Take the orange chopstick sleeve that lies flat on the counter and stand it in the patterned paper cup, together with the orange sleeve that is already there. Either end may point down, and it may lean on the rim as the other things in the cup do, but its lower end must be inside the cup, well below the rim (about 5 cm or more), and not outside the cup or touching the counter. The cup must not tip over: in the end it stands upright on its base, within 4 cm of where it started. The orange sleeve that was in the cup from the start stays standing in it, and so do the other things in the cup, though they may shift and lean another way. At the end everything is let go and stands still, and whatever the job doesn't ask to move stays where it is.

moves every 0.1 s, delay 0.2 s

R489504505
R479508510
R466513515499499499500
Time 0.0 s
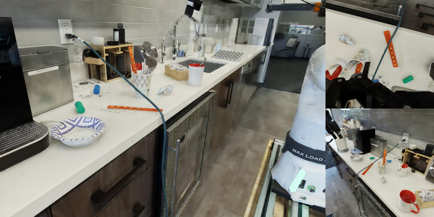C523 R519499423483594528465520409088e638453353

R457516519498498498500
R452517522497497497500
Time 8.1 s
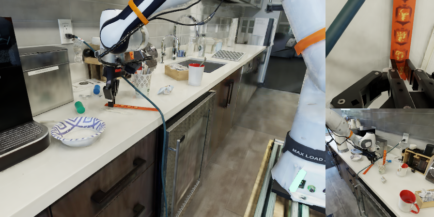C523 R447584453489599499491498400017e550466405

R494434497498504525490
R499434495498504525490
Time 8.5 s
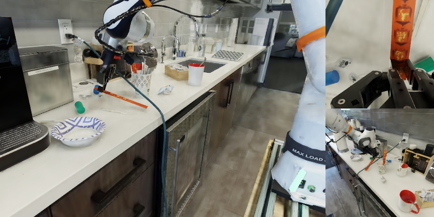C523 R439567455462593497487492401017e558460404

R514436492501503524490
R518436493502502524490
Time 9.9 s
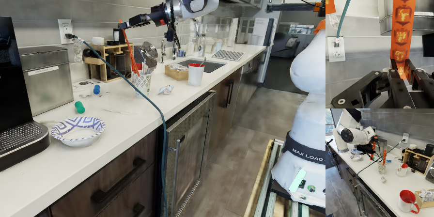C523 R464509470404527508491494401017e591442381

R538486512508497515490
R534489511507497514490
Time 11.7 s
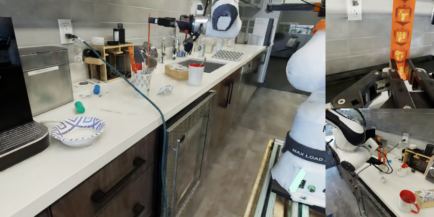C523 R485503484400495507493504400017e594442388

R501499495
R500498496
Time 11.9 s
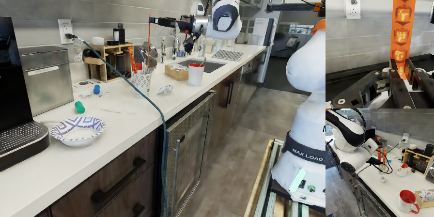C523 R485504484400494507493504400017e594442388

R500498496
R500498497
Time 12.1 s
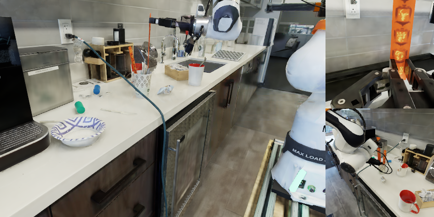C523 R486504483400494506493504400017e594442388

hold
hold
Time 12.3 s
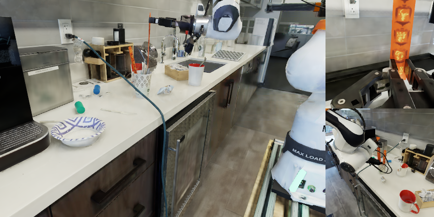C523 R485503483400494506494504400017e594442387

hold
R500501502
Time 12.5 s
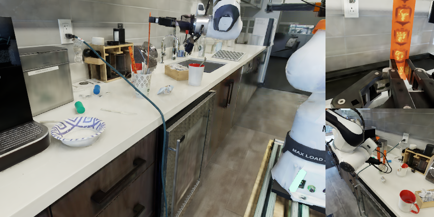C523 R486503482400494506494504400017e594442387

R500501502
hold
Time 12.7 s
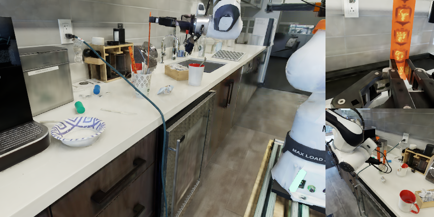C523 R486503482400494506494504400017e594442387

R497508503
R494514504
R494527504
R493538505
R493546506
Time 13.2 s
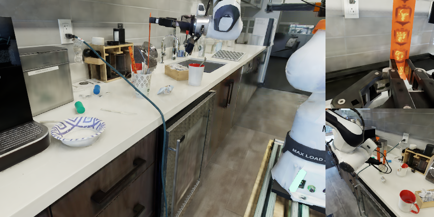C523 R486505482400494506494504400017e594442388

R493549506
R494548506
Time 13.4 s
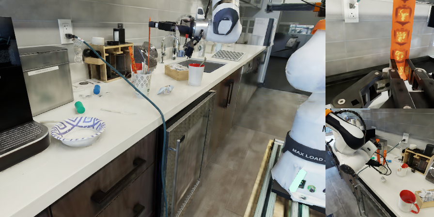C523 R485510482400495506494504400017e593443390

R495559506
R495567506500500496490
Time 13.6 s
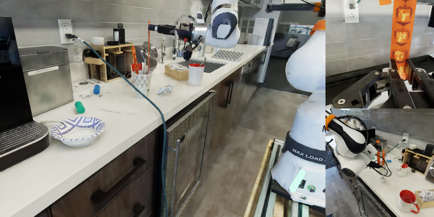C523 R485510482401491506494504400018e592443393

R495574506499500494490
R496574506499501492490
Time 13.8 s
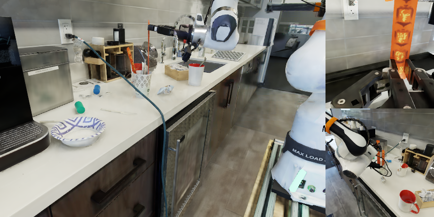C523 R484510482401488505494504400018e591444394

R498574506499501491490
R499574505499501490490
